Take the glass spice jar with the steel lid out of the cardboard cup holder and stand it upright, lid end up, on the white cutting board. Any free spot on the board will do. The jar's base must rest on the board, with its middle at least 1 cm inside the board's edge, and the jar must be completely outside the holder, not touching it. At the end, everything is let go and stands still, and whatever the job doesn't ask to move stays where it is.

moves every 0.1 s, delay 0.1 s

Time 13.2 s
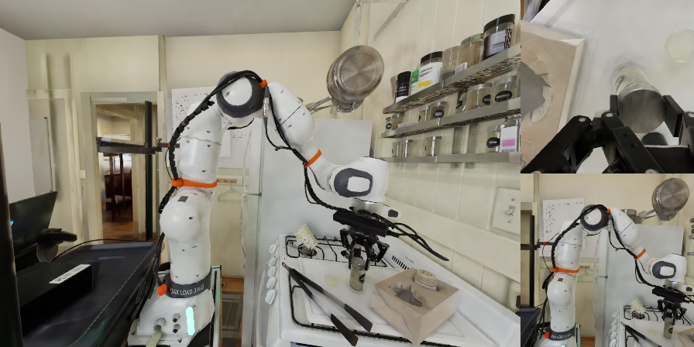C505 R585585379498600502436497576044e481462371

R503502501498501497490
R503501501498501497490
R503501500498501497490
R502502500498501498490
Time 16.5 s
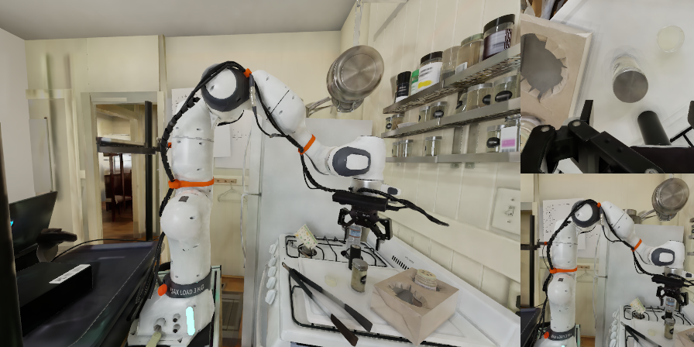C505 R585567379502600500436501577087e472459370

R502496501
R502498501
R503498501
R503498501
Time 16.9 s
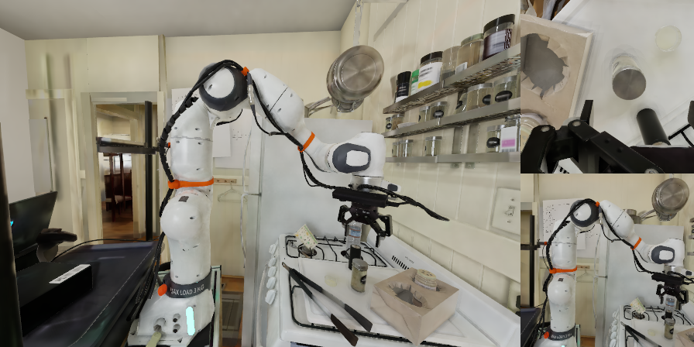C505 R585566379502600500436501577087e471459369

R504499501
R504500501
R504502501
R503502500
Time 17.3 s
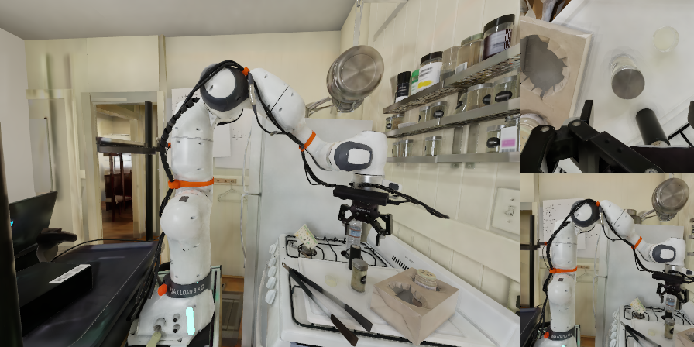C505 R585565379500600500436500577087e472459370

R502502500
hold
hold
hold
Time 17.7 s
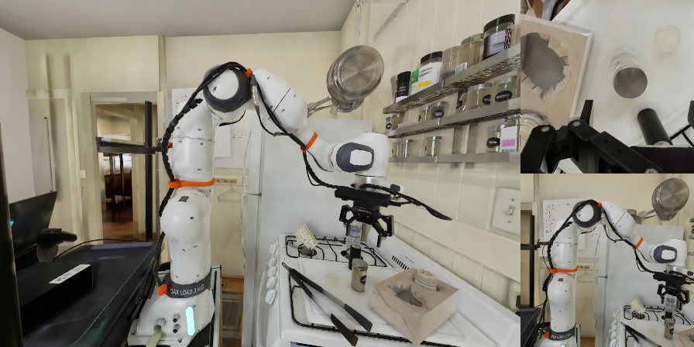C505 R586566379500600500436500577087e474459370

R499499500
R498499500
R498499500
R498499500
R498499500
R498499500
R498499500
R498499500
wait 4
R498501500
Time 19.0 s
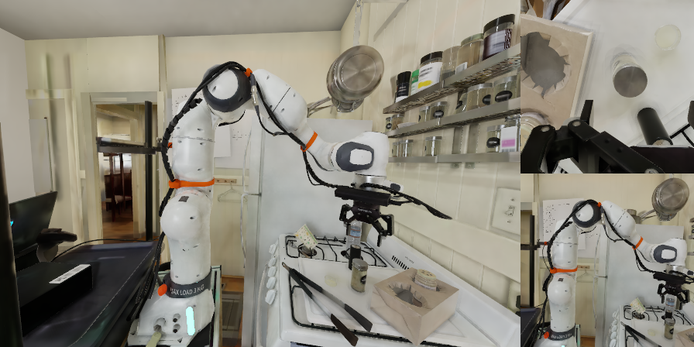C505 R586565379500600500436500577087e473459370

hold
hold
hold
hold
hold
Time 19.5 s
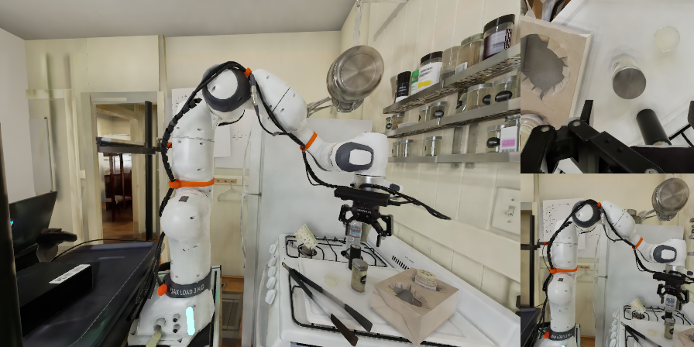C505 R585565379500600500436500577087e473459370

hold
hold
hold
hold
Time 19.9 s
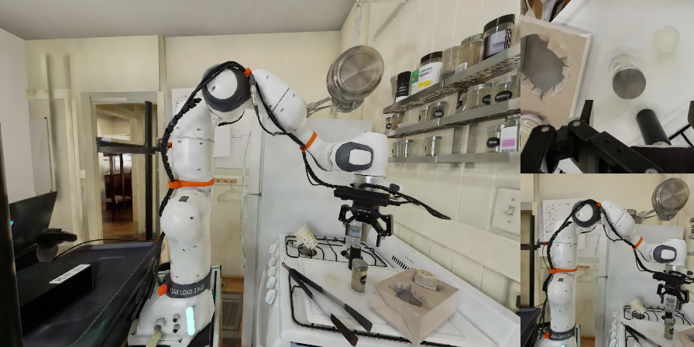C505 R585565379500600500436500577087e473459370

hold
hold
hold
hold
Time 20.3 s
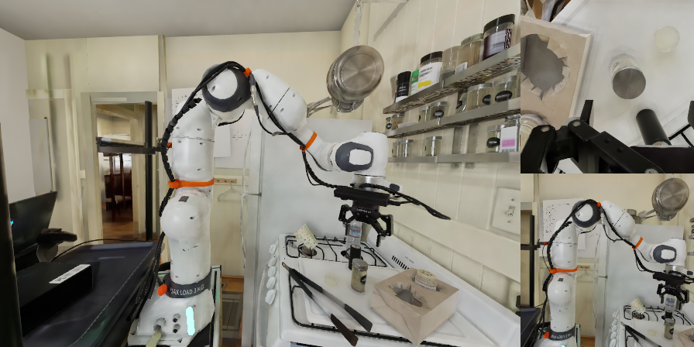C505 R585565379500600500436500577087e473459370

hold
hold
hold
hold
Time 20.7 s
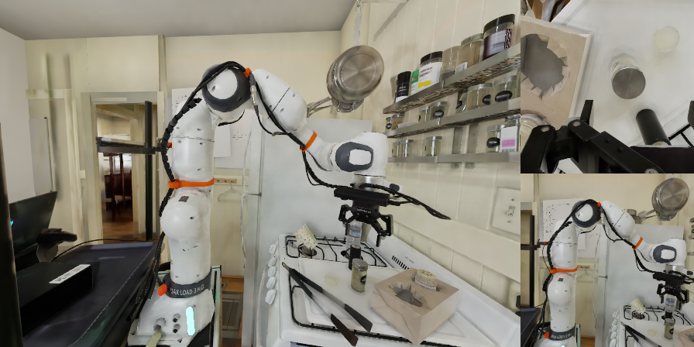C505 R585565379500600500436500577087e473459370

done
